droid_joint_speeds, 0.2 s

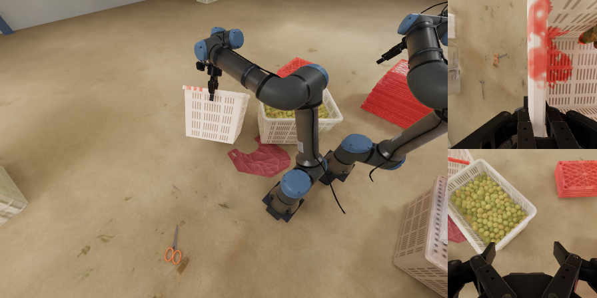R joints -158 -80 -92 -87 119 -67, 264 -588 601, 49 15 -86, 26 -96 -2, 88. L joints -93 -116 -59 -117 118 -42, 571 314 497, -41 40 -82, 58 -57 -58, 19. Camera -135 668 1096, 51 -31 -80, -52 -86 0

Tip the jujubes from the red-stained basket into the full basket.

[0.00, 0.00, 0.00, 0.00, 0.00, 0.00, 0.00, 0.32, 0.50, -0.89, 0.66, 0.01, 0.35, 1.00]
